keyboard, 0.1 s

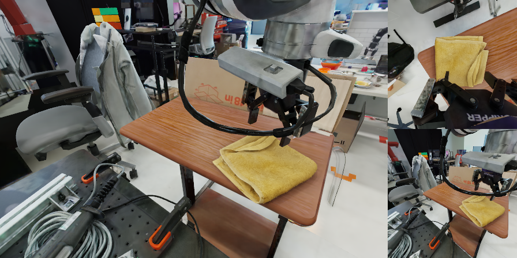R 143 238 342, -5 100 8, -49 -9 87, 86. Camera 336, -3 54 84, 100 6 0

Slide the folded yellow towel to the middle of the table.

> a1 f8 w1 x41
